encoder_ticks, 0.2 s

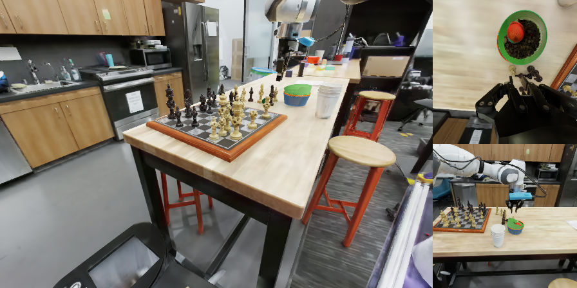R joints -11 45 -37 -68 32 108 -67, 635 -419 112, 8 2 -100, -31 95 0, 30. Camera 156 423 273, 65 -58 -49, -68 -74 -2
1921,2558,1624,1278,2414,3276,1287,30

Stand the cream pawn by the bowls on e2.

1916,2567,1628,1286,2419,3277,1287,31
